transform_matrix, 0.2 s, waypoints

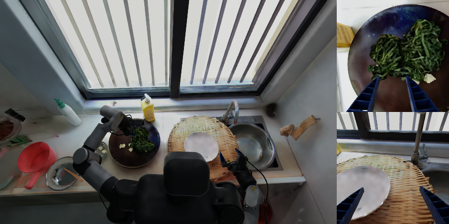R 313 -355 149, 93 25 -28, 25 -97 -1, 102. L 448 272 157, 11 -27 -96, -99 -8 -9, 47. Camera -99 30 1244, 55 1 -84, 2 -100 1
right matrix: 0.276 0.254 0.927 0.313 0.062 -0.967 0.246 -0.355 0.959 -0.010 -0.283 0.149; gripper: 0.102
left matrix: 0.056 -0.992 0.112 0.448 -0.960 -0.085 -0.267 0.272 0.275 -0.092 -0.957 0.157; gripper: 0.047

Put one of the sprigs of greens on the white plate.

right matrix: 0.273 0.250 0.929 0.314 0.059 -0.968 0.243 -0.356 0.960 -0.012 -0.279 0.150
left matrix: -0.111 -0.994 0.004 0.469 -0.980 0.109 -0.166 0.244 0.165 -0.022 -0.986 0.131
